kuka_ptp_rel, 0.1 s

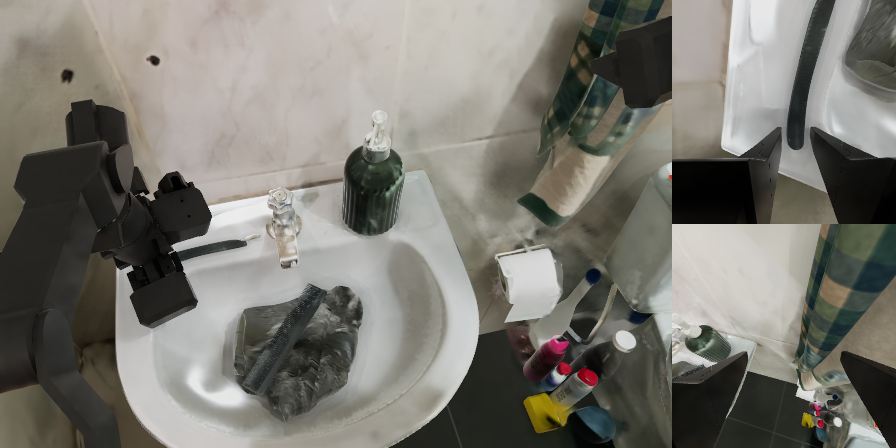R joints -1 71 72 -45 0 0, 351 -314 264, 73 -1 -69, -1 -100 -1, 86. L joints -14 139 118 -55 1 76, 512 183 17, 23 -8 -97, -97 -1 -23, 26. Camera 131 131 579, 48 -26 -84, -47 -88 0

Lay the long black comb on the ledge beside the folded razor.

L: PTP_REL {A1 -0.03, A2 -0.66, A3 -0.13, A4 -0.59, A5 -0.01, A6 -0.24}
L: GRIP(24.9)
